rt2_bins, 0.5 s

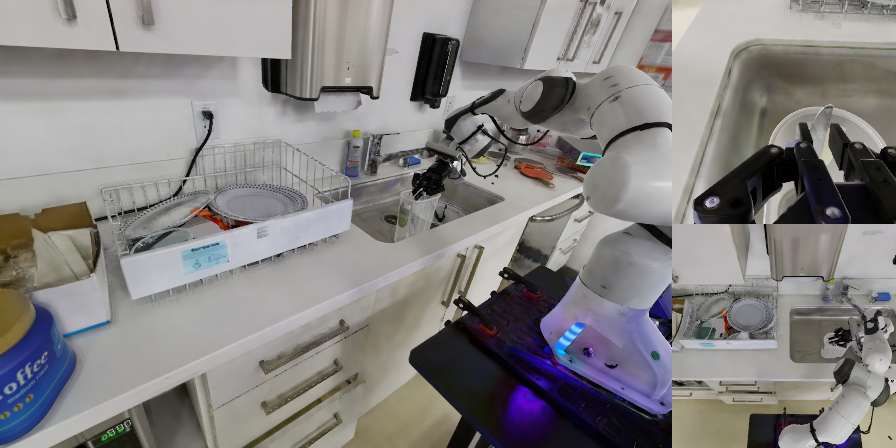R 605 -188 205, -2 86 -51, 100 2 -1, 22. Camera -38 701 669, 66 -56 -50, -60 -79 9

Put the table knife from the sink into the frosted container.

0 125 117 149 123 128 128 171
